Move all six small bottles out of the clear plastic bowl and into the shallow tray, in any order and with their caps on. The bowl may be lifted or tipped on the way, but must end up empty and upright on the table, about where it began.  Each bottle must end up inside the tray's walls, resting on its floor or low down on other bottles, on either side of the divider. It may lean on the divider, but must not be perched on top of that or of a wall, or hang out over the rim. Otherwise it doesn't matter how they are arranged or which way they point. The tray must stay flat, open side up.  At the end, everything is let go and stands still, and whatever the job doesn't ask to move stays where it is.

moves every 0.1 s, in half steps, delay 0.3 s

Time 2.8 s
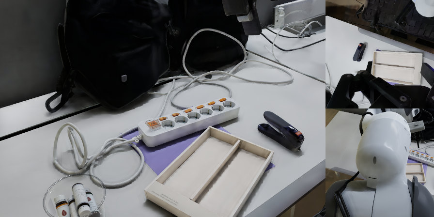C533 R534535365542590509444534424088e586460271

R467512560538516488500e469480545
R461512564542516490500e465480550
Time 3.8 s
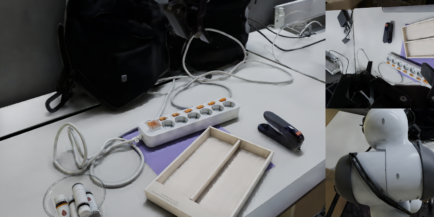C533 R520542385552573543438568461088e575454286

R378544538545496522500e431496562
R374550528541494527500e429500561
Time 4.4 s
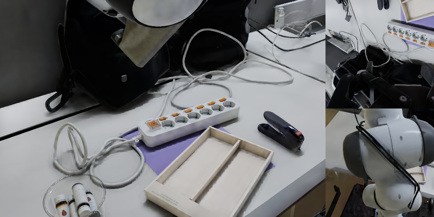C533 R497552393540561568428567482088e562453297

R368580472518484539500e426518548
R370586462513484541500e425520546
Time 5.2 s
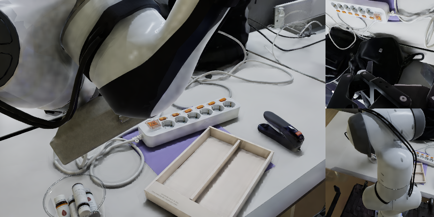C533 R462578381504559581410538477088e544458309

R425582421484488530500e444528523
R434578423483490528500e447528520
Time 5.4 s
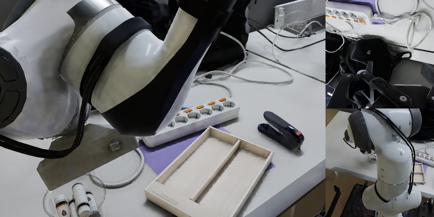C533 R456585375496560580409530473088e539459311

R443572427485490524500e453528518
R450566430484492521500e456526516
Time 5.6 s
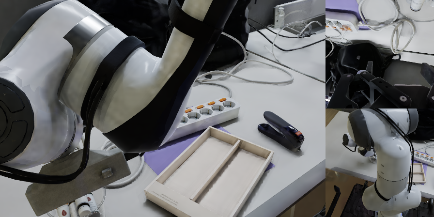C533 R451592368489563577407521469088e536461313

R458558438485494520500e461524514
R463548444486494516500e467520510
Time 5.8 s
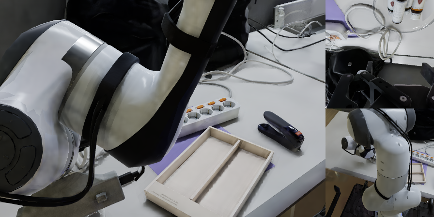C533 R448597362483565574407515466088e532463314

R470538454487496514500e474518508
R474528465491496511500e480514506
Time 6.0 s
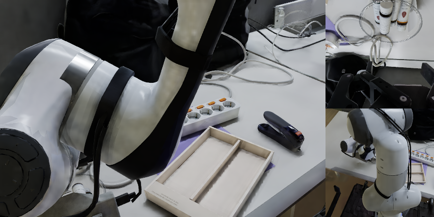C533 R446602357479567571407509464088e530465315

R477518477494496508500e485510504
R481508487495498507500e489506504
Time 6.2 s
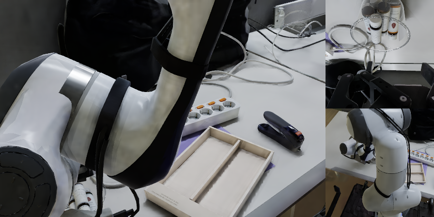C533 R444606353476569569407505463088e528466315

R484504493
R485500495
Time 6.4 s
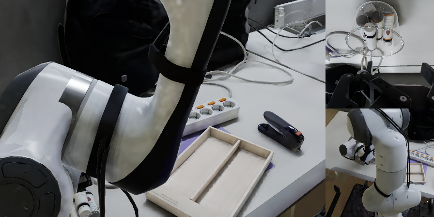C533 R444608351475570567407503462088e527467316

R486498498
R486498498
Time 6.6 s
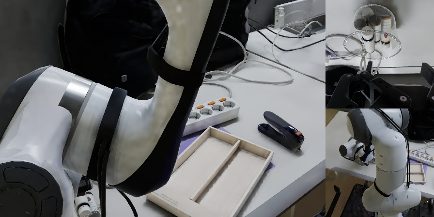C533 R443608351474570567407502462088e526467316

R487500499
R490500498
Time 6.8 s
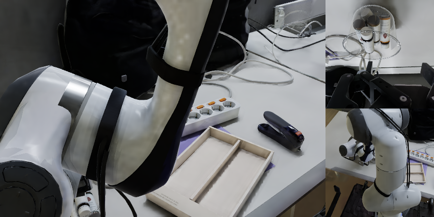C533 R443608351474570567407501462088e526467316

R494502499
hold
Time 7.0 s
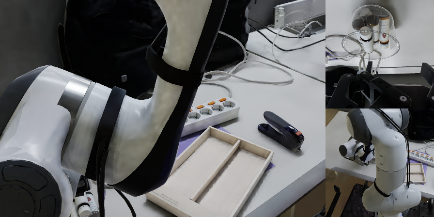C533 R442608351473570566407501462088e526467316

hold
hold
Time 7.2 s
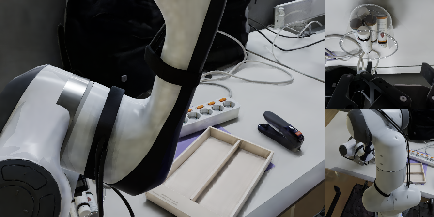C533 R442608350473570566408500462088e526467316

hold
hold
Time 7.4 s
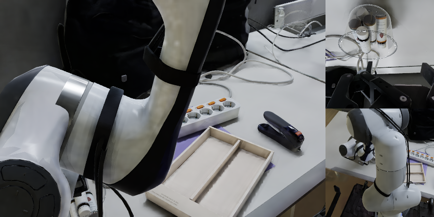C533 R441608350473570566408500462088e526467316

R499506506504500500460
R497516512508500501460
R496524518512500503460
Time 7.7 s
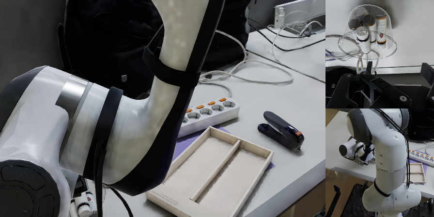C533 R441608350473570566408500462088e526467316

R496530520514502504460
R494534519512502503460
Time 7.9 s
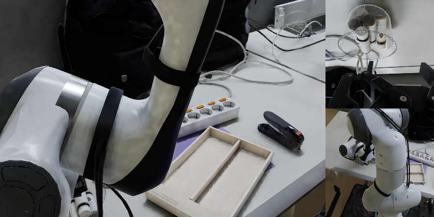C533 R441609350472570566408500461075e525468316

R493532516510502502469
R494522513508502501479
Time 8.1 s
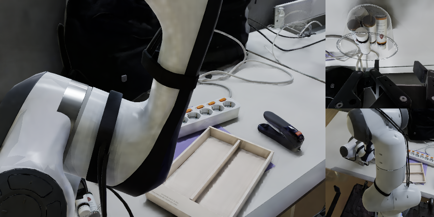C533 R441611352471568567408500461057e523469317

R494518513506502501488
R495514511506502501500
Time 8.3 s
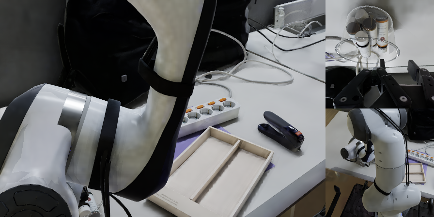C533 R441614353471567568408500461038e521471318

R495512511506502501500
R496508509506502501500
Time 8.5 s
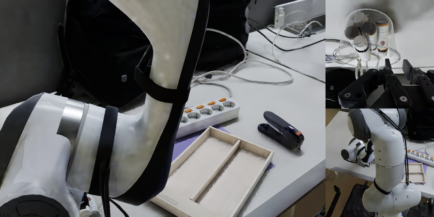C533 R441616353471567569408500461026e520472319

R496508509506502501500
R496510509506502501500
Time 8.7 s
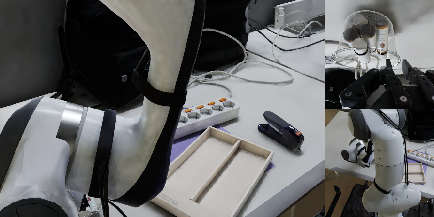C533 R440617354471567569408500461026e519473320

R498512510506502501500e488516517
R499510508506502501500e490514517
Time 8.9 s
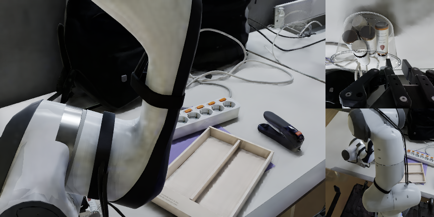C533 R440618354471567569408500461026e518474320

R499506506506502501474
R499502506504502502474
